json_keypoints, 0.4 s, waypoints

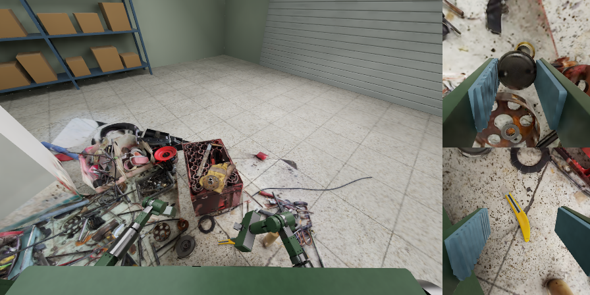R 392 -80 193, 18 38 -91, 91 -42 0, 60. L 535 320 64, 22 -6 -97, -13 -99 3, 32. Base. Camera 139 -1 1007, 73 0 -68, 0 -100 1
{"right": {"points": [370.5, -125.8, 301.6, 355.3, -63.3, 192.8, 427.7, -96.5, 192.7]}, "left": {"points": [509.2, 327.4, 180.9, 531.8, 294.5, 64.8, 538.7, 345.9, 63.2]}, "base": [0.0, 0.0, 0.000]}

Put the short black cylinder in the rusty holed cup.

{"right": {"points": [370.6, -125.7, 301.7, 355.3, -63.0, 193.0, 427.8, -96.4, 192.8]}, "left": {"points": [459.0, 338.3, 176.5, 486.1, 334.4, 59.2, 480.8, 353.7, 59.1]}}
